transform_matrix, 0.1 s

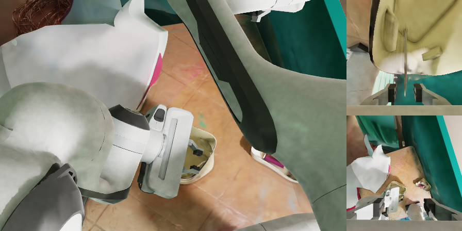R 379 -204 498, 0 0 -100, -30 -95 0, 64. L 233 -134 151, -33 -82 -47, 93 -37 1, 29. Camera -5 -40 1053, 37 -6 -93, -17 -99 0
right matrix: 0.954 -0.301 0.000 0.379 -0.301 -0.954 -0.001 -0.204 0.001 0.001 -1.000 0.498; gripper: 0.064
left matrix: 0.179 0.929 -0.325 0.233 0.433 -0.371 -0.822 -0.134 -0.884 0.006 -0.468 0.151; gripper: 0.029

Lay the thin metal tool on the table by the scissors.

right matrix: 0.953 -0.302 0.000 0.379 -0.302 -0.953 -0.001 -0.204 0.001 0.001 -1.000 0.498; gripper: 0.066
left matrix: 0.179 0.930 -0.321 0.229 0.436 -0.368 -0.822 -0.148 -0.882 0.007 -0.471 0.142; gripper: 0.032
